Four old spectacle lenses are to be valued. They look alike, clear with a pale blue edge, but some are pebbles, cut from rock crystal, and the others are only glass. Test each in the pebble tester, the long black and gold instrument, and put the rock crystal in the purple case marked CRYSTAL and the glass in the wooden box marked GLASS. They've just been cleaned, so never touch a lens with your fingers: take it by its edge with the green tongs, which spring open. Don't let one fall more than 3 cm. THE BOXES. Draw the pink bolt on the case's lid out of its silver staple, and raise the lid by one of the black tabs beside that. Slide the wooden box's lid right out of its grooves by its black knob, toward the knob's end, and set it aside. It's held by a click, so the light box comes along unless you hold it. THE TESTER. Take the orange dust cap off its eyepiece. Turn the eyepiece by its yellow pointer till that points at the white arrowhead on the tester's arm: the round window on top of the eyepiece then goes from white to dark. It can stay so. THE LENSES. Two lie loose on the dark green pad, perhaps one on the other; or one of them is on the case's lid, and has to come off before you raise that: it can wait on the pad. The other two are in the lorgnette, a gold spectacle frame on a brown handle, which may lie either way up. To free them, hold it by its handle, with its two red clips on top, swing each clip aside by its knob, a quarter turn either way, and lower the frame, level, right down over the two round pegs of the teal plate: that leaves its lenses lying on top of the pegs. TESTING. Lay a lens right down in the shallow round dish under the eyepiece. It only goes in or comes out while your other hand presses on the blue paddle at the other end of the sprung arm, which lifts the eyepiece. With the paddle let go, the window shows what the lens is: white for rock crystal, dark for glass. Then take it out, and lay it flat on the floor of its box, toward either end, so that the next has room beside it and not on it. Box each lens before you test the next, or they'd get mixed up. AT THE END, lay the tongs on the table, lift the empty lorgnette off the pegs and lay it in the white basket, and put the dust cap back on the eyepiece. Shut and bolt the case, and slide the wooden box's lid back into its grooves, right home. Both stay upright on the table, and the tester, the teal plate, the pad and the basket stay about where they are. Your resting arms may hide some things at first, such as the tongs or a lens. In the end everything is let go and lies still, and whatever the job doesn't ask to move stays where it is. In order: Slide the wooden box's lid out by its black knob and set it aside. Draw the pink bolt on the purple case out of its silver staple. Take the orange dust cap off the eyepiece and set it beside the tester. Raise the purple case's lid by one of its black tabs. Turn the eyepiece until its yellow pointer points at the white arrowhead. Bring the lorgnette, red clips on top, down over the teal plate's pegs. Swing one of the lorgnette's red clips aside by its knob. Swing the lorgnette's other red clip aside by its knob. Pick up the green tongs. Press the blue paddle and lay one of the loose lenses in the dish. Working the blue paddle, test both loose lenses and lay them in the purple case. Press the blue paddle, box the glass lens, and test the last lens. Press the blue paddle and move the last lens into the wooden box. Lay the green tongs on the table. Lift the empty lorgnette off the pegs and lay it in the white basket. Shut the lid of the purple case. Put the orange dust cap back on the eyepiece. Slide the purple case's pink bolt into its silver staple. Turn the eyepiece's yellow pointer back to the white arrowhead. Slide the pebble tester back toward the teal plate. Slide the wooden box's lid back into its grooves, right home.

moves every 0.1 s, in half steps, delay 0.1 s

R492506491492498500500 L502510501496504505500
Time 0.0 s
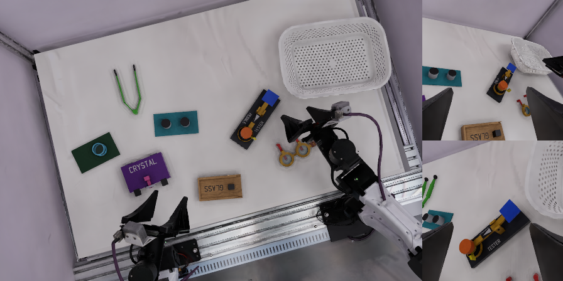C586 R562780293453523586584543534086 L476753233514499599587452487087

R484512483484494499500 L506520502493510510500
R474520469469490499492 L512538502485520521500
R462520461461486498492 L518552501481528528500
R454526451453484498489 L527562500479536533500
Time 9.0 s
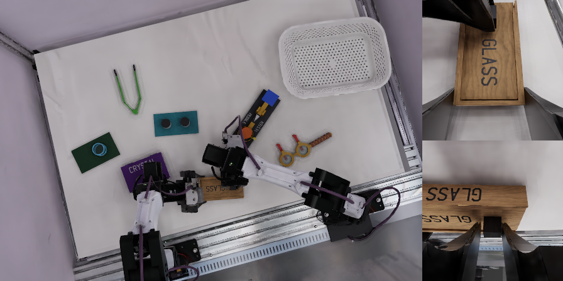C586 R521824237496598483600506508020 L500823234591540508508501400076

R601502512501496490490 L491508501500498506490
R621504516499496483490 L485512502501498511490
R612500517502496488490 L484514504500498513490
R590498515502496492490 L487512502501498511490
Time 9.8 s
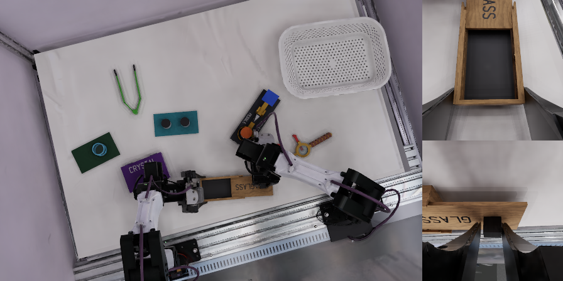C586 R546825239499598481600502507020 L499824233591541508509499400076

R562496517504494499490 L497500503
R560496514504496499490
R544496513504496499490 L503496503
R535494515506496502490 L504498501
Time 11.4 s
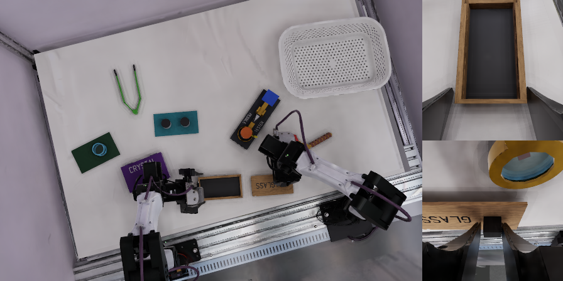C586 R561826240501598482600501510020 L498825235589545510510502400086

R501512509 L504494495495500496500
R500508508 L504494495
R501506509 L503494497
R501506509 L504496499
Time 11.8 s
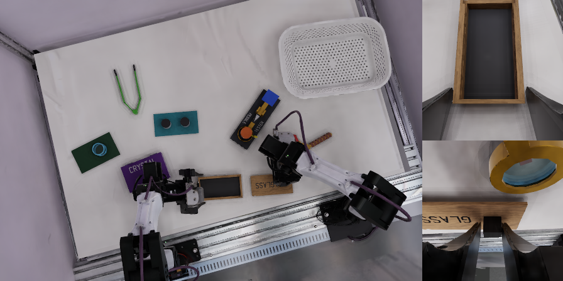C586 R561827240500598483600502510020 L498825234589545509510501400086

R502506507 L502496501
R503506505 L501496502
R501504502 L501496502
L503496505
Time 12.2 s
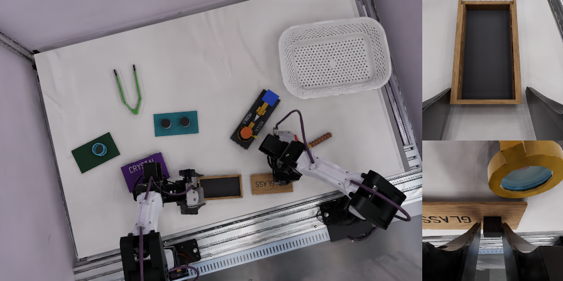C586 R561828241500599483600501510020 L498825233589544508510500400086

L501498504
L501498504
L499498504
L499500504
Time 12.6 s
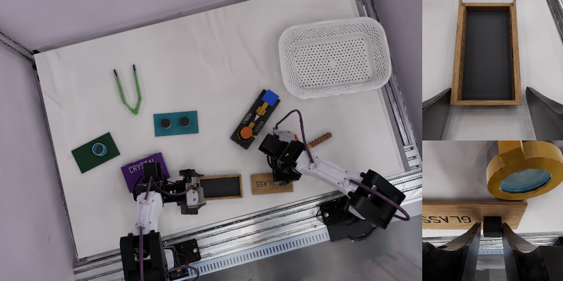C586 R561828241501599483600501510020 L498824234590543509510500400086

L499500504
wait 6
R500500500498500499521 L497486510510500501500
R500500500498500499521 L497474518518500503500
R498498499499500502518 L495464522524500505500
R498496499 L497456522528500504500
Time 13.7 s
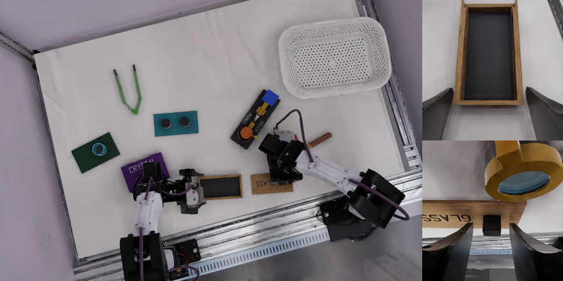C586 R561828242501599483600500509039 L498823234590544510510502401086

R491482501504500507500 L494458506523498507500
R486468506508500515500 L492460491519494508500
R483458509511500518500 L485464487505488512493
R480452511513500521500 L481472482489480515493
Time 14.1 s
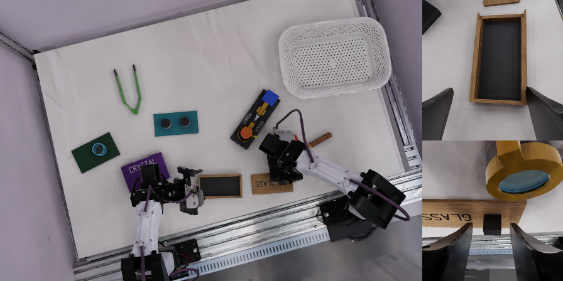C586 R561827242499599484600502510039 L497816238588544517511517402085

R477444520514500517500 L470486480471472518486
R472440531514502510500 L461490484461464524491
R463432547515504507506 L457492489461462524486
R457428558517506505506 L455488497468462524491
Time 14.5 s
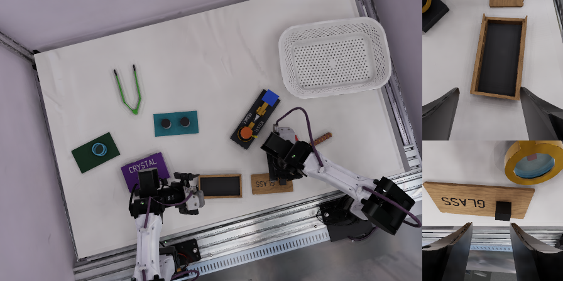C586 R556818246491599491599510510041 L495810236583551523522508403069

R460434561516506501500 L454492499470464522494
R479460542510504495500 L463500497476472518500
R480476544511504493509 L463500499478472516492
R477480549511506491509 L463500499480472517492
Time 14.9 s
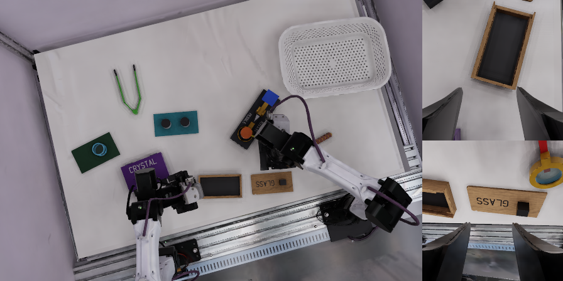C586 R549810254488599498599512509047 L491808236577558527534498406061

R463474566516506495507 L458496502482468519494
R466476557515504498500 L463494503488474519500
R468484557516504496500 L461494505488472519492
R467492561516504495500 L459496504486470519492
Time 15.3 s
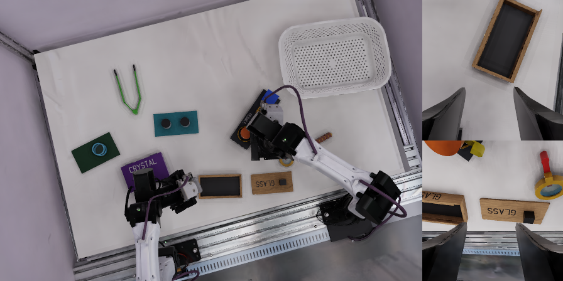C586 R543806262489599503599511508053 L489807236572563530544493410055

R454494576518502495500 L455496505484468518494
R464498562516502496500 L461498505488474517500
R467502561518500495500 L456496506486468519492
R466506563518500495500 L452496506483464520492
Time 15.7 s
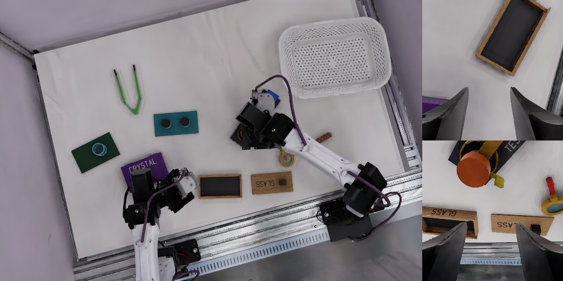C586 R537806270490599509599509507053 L486806236566568532554487417047

R465504560518498495500 L454494507486466519494
R468510555518498497500 L449494510483460520492
R480510546516498495500 L446496506482456519492
R485504535513498498500 L439498507479450521488
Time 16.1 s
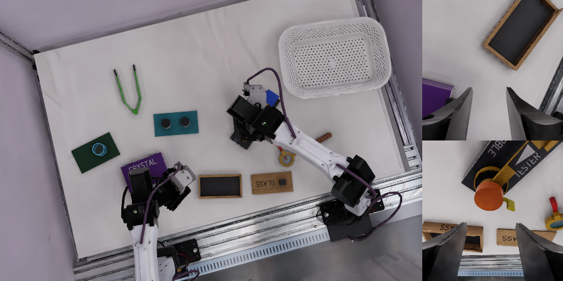C586 R532808278493599515599506509053 L481805237557575535567482428034

R487498528513500500500 L435498507478446523492
R495496517508500500500 L433502507477444522487
R495496515508500500500 L433504507477444522492
R493496515508500502500 L433508509477442522488
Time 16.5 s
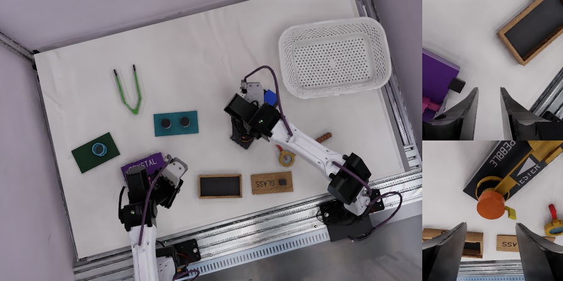C586 R531809280494598517599505509053 L476804238546581537581480445022

R493496515508500502500 L431512506477442522492
R494496513506500502500 L431512506477440522482
R493496510 L431512506478440523487
R493496508 L431512508480440523494
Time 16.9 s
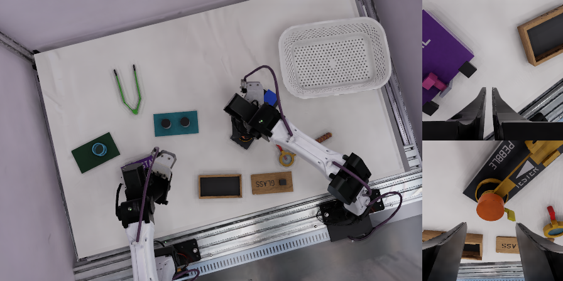C586 R531808281494598519599505510053 L469805238531588536594479472000

R496500505 L431514508480440523500
L431516508480440523500
R500504500 L431516508482440524500
L433516509484442524500
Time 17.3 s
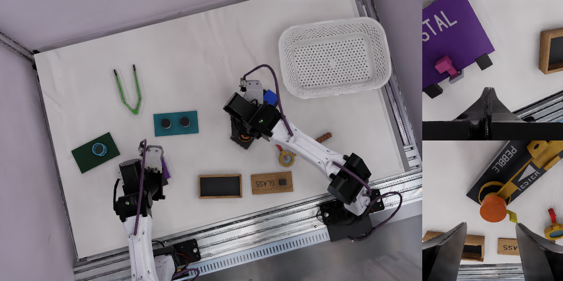C586 R530808282493598520599505510053 L463808239518593531598482498000

L437516508486448525500
L443512510490454524500
L446510511493460523500
L448508511495464522500
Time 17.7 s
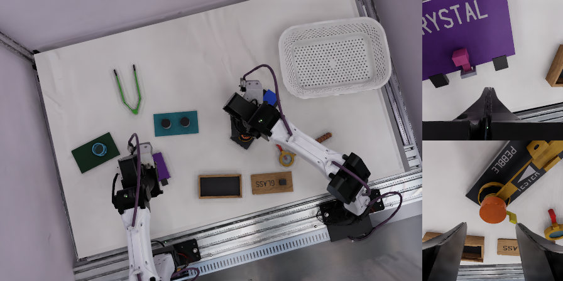C586 R530808282493598520599505510053 L459811238508596525598487517000

L450508514497468522500
L454504513500474521500
L457504512500478521500
L459502512500478521500
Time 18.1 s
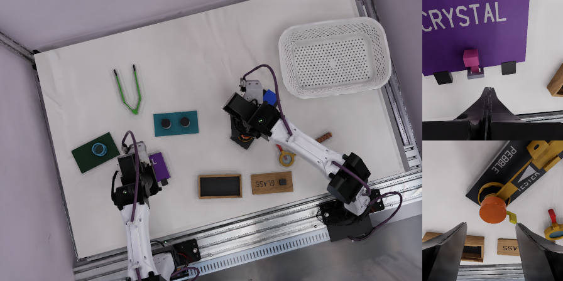C586 R530808282493598520599505510053 L457812238503598522595491529000

L460502513500482519500
L462500514503486518500
L467496513503490518500
L467496511505492516500
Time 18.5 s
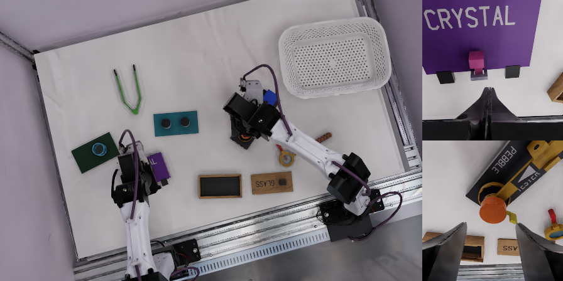C586 R530808282493598520599505510053 L456813238500598520593493535000

L467496511504494516500
L470496510504496516500
L472496508504496514500
L479496506503498511500
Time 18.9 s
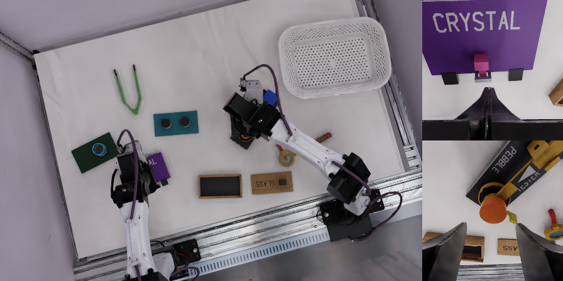C586 R530808282493598520599505510053 L454813239497598521593495536000

L486498504502498507500
L493498502
hold
hold
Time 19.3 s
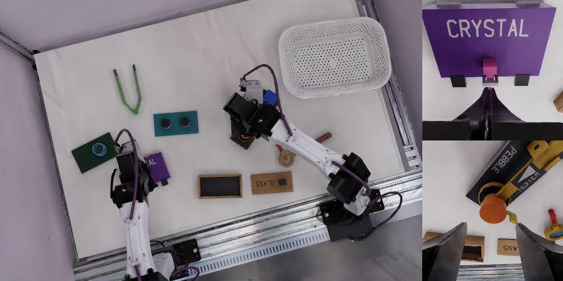C586 R530808282493598520599505510053 L452813240492597522593499538000

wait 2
R501512498499500498500 L504512501496500499500
R501524498497500495500 L505526504490500497500
R502536501495500494500 L505534504489500496500
R502548501494500492500 L505540504487500496500
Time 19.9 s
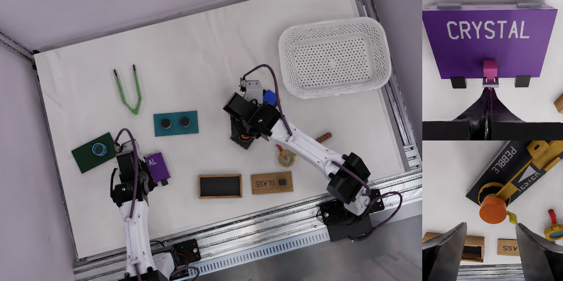C586 R530809282494598519599504510053 L452815240493598519593499538000

R500548500496500493500 L506526502490500497500
R500546500495500494500 L506514502
R500532500 L504506501
R500524500 L504504501
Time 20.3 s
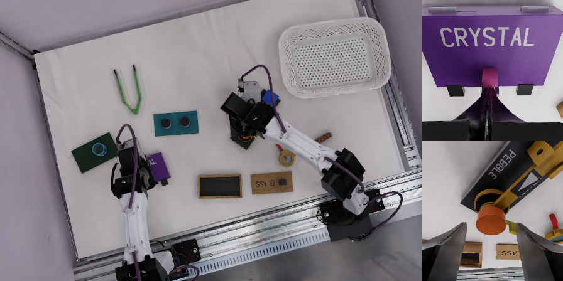C586 R530814282497598517600501509053 L452818240494599516593500538000

R501518498 L501504511502500501500
R502518499 L497504518506500502500
R502518499499500498473 L493502523510500503500
R502518499499500498473 L488502526511500504500
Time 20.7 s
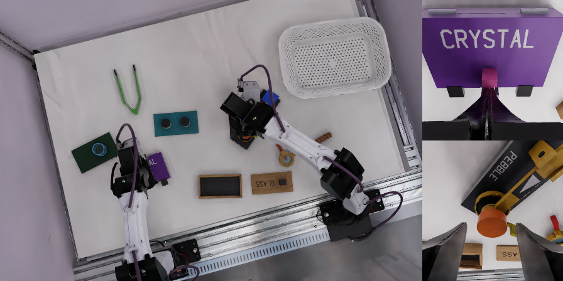C586 R530814282497598517600502509050 L452818241494599516592500538000

R503516497499500498480 L491502522510500503500
R503516497499500498492 L493502517508502502500
R503516497499500498492 L496502511
R503516497499500498492 L497502510
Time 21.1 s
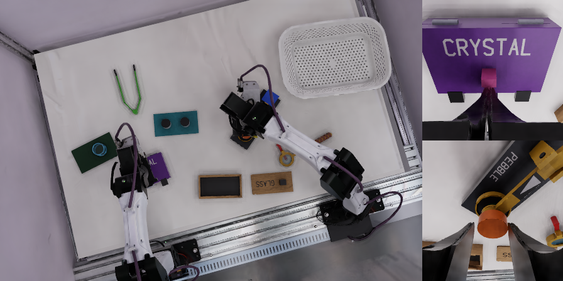C586 R530814282497598517600502509035 L451818243493598519592499538000

R502498499502500501490 L498502508
R500480500503500503490 L498502508
R500470500505500506490 L498502506
R498460499506500508490 L499504504
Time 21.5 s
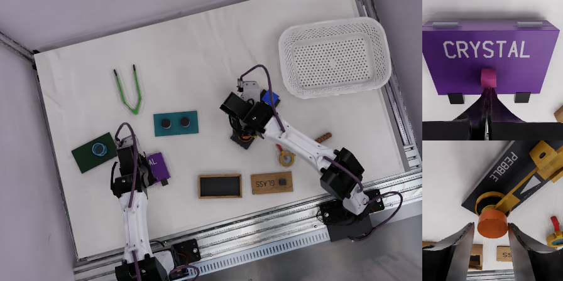C586 R530814282497598517600502509035 L451818244493598520592499538000

R486446491506500508490 L499502504
R472430483505500506490 L499502504
R451420470505500506490 L499502504
R434420461503500503490 L499502504
R432466444 L499502504
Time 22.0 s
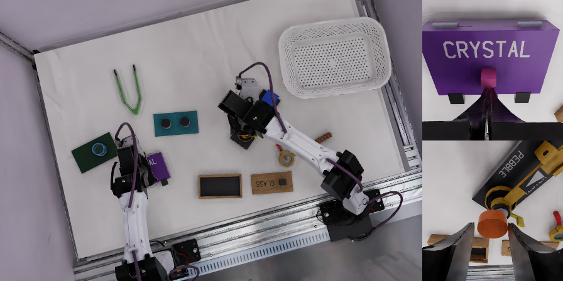C586 R523804282491597521599507510035 L451818244493598520593499537000

R442508436493500488490 L499502504
R459546443492504485490 L499502504
R464558453495506488490 L499502504
R471548464499506491490 L499502504
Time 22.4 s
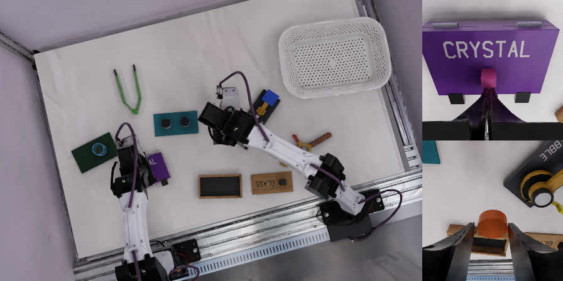C586 R514809275494598517599504513035 L451818244493598520593499537000

R471546472501506496490 L499502504
R472546483504506499490 L499502504
R471546487506506502490 L499502504
R478538489506504502490 L499502502
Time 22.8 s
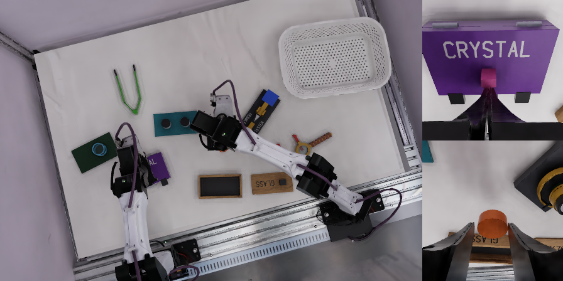C586 R511818271498599515599501510035 L451818244493598520593499537000

R481536488 L499502502
R483530488
R485528489504502499490 L499502504
R488524490 L499502504
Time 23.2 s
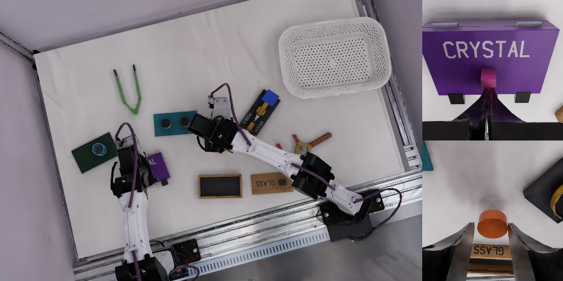C586 R509823270497599515599501510035 L451818244493598520593499537000

R491522489 L499502504
R493520488 L499502504
R495520488 L499502504
R497520491 L499502502
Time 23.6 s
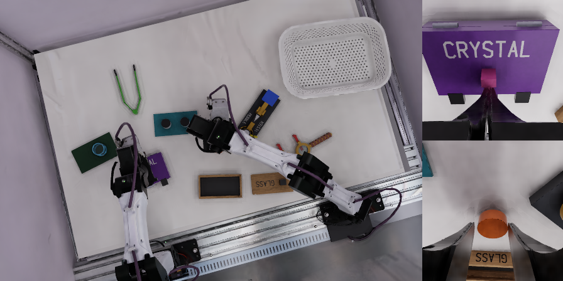C586 R508826270497599516600501510035 L451818244493598520593499537000

R497516491 L497502503
R497510491 L499502502
R497506491 L499502502
R497504491 L499502504
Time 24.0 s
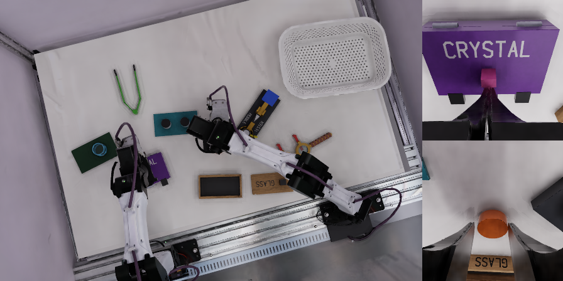C586 R508828270497599516600501510035 L451818244493598520593499537000

R499504491 L499502504
R499504491 L499502504
R497504491 L499502504
R497504491 L499502502
R499504491
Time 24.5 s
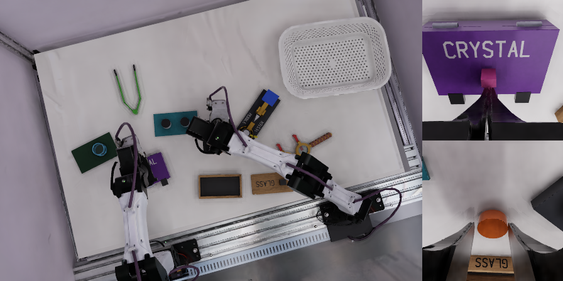C586 R508828270498599517600501510035 L451818244493598520593499537000

R498504493
R499504491 L499502504
R499504491501502498519 L501504498498498499500
R499504491501502498519 L503504490496498499500
R499504491501500498517 L502488492504498501500
